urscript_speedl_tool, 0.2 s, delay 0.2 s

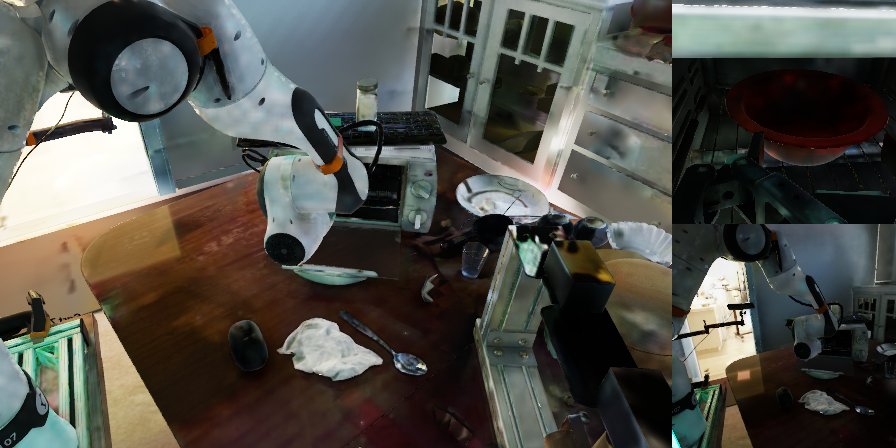R -1 563 908, 23 20 95, 97 -1 -24, 86. Camera 678, 0 60 80, 100 0 0

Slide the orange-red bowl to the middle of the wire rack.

speedl(in_tool([-0.002, -0.001, -0.001, -0.01, 0.02, -0.02]), a=5)
rq_move(4)
